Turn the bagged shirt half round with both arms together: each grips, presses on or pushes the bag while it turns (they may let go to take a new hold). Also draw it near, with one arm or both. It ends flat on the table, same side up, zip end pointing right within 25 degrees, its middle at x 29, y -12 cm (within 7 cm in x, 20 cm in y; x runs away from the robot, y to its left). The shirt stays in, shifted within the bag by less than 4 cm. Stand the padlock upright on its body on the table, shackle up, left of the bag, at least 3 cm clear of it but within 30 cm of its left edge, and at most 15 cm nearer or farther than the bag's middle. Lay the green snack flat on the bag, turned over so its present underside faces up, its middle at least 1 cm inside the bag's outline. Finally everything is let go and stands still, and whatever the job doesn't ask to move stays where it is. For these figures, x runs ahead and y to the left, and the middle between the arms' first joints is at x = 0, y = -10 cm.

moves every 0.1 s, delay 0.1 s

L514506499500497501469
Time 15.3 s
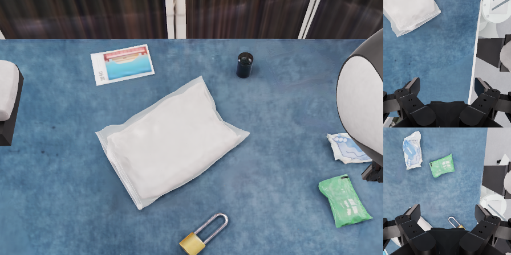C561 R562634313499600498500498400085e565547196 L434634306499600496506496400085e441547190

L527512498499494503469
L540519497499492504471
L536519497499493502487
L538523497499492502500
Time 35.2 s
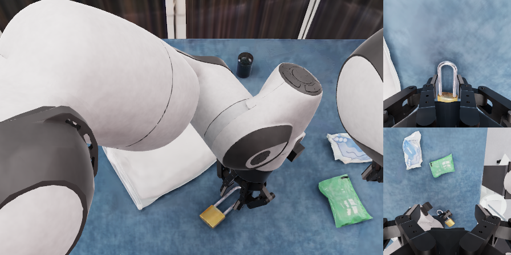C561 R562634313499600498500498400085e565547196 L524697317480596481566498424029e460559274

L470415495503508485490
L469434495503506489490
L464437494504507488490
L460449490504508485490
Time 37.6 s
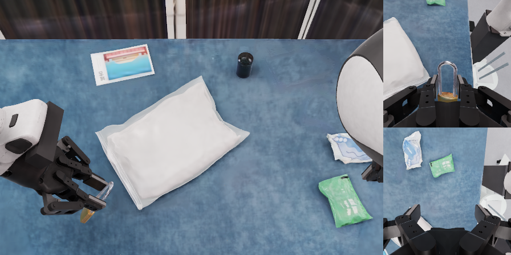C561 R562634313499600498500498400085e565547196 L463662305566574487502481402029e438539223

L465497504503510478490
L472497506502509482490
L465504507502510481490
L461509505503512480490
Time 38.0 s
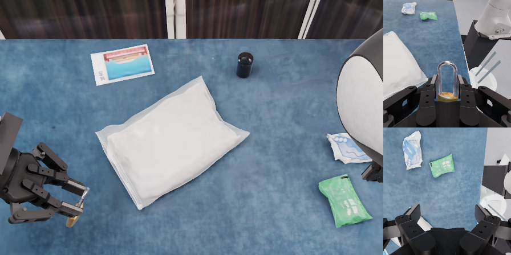C561 R562634313499600498500498400085e565547196 L455662303577562485492486401029e434540232

L460518503503514478490
L459528504503514477490
L466529505502512481490
L474532506501511483490
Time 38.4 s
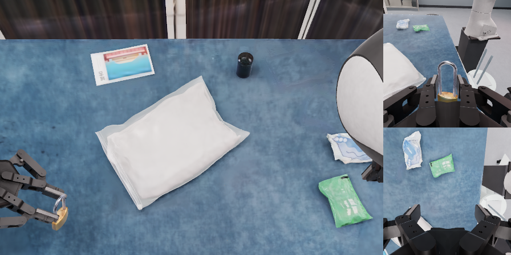C561 R562634313499600498500498400085e565547196 L445668302586547479480494402029e428544249

L480530506500510486490
L484525505501509487490
L486520505501507489490
L487514505501506490490
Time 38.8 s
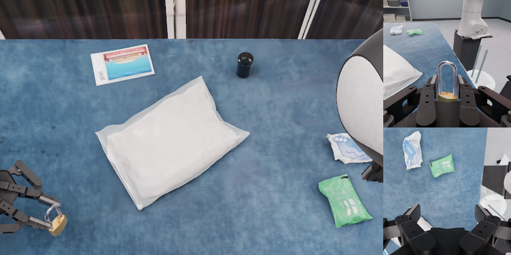C561 R562634313499600498500498400085e565547196 L442676301588539474473496404029e423551264

L489510505501504492490
L491507505501504494490
L493505504501503495490
L495504504501503495490
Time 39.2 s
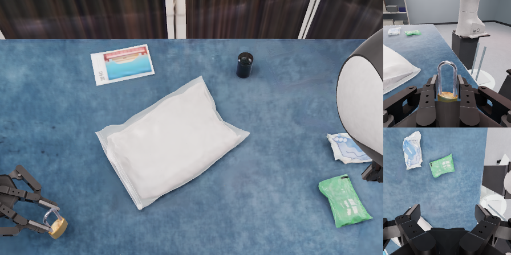C561 R562634313499600498500498400085e565547196 L440682302589536472471497404029e420556271

L495505504501503495490
L495506504501503495490
L495505504501503495490
L496503505501502496490
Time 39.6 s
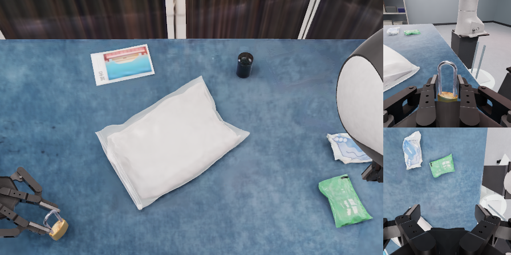C561 R562634313499600498500498400085e565547196 L440684301589535471470497405029e419557273

L496500505502502496490
L496498505502502496490
L496497505502502496490
L496497505501502496490
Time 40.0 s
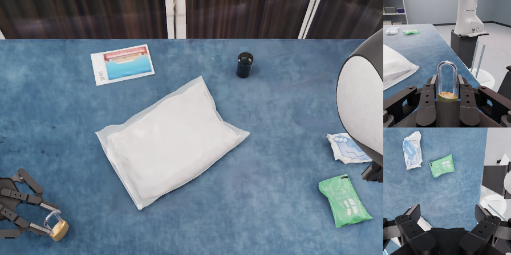C561 R562634313499600498500498400085e565547196 L439684301589535471470498405029e419558274

L497498504501502497490
L497499502
hold
hold
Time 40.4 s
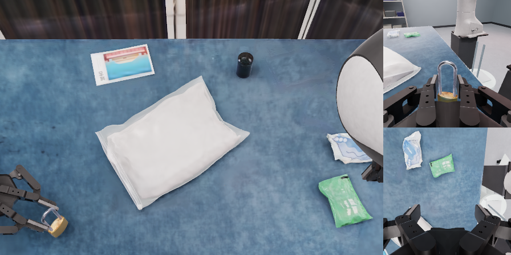C561 R562634313499600498500498400085e565547196 L438684303590533470468500405029e418559275

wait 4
L500502500
L500505500
L500505500
L500508500
L500511500
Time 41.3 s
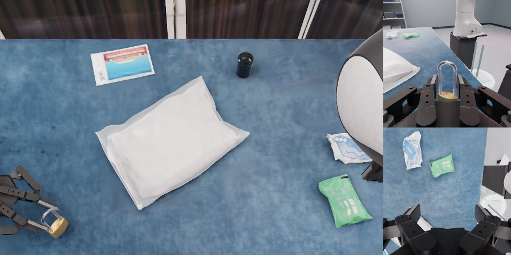C561 R562634313499600498500498400085e565547196 L438684302590532470468500405029e418560276

L500513501
L500515501
L500513502
L500513503
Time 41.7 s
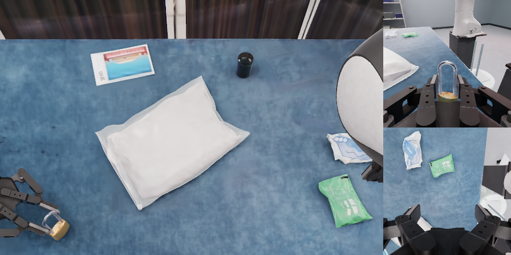C561 R562634313499600498500498400085e565547196 L439686302590532469467500406029e417561277

L500513503
L500500500500500500490
hold
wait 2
L500500500500500500538
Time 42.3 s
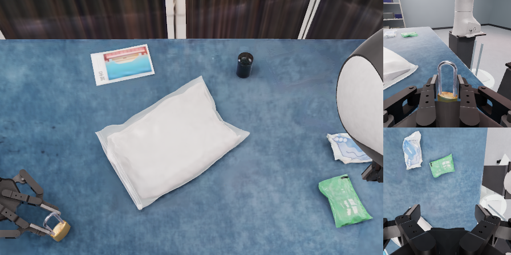C561 R562634313499600498500498400085e565547196 L439687302590531469467500406029e417562277

L500500500500500500538
L500500500500500500538
L499501500500500500527
L499501500500500501514
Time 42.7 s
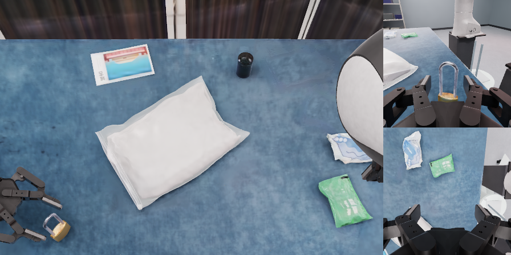C561 R562634313499600498500498400085e565547196 L439686302590531468467500406065e417562277

hold
hold
hold
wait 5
R491507502500505500500 L487495505
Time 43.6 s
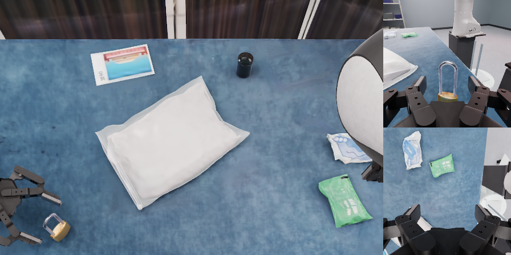C561 R562634313499600498500498400085e565547196 L439687301590531468467500406066e417562277

R481514505501509501500 L474489510
R481515505501509501500 L475489510
R478519506500509501500 L473478511
R477521507500510501500 L474469509
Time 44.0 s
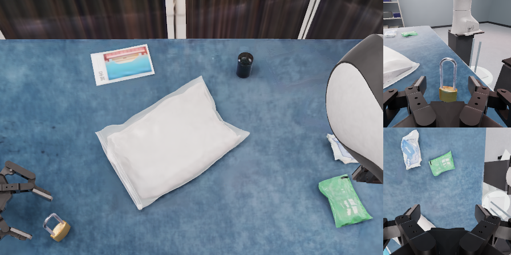C561 R560635313499600499494499400085e564547197 L433685304589533468466501406066e415561276

R475522508500511501500 L474462509497499499500
R473524509500512501500 L480455512499499500519
R472524509500512502500 L486450514500500502519
R473524509500512502500 L491448514501501503518
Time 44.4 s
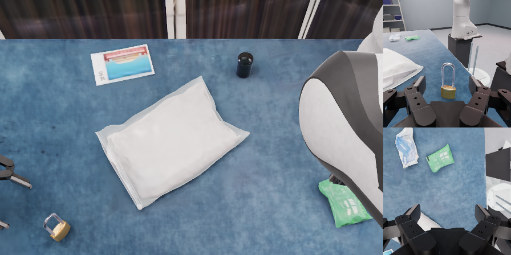C561 R553641315498600500483499402085e563545199 L425675307589532468466502406081e415559273

R473524509500512502500 L505456520503503506500
R474524509500512502500 L516466527505505509500
R474524508500512501500 L526475531506507510500
R474525508500512501500 L533483534507508512500
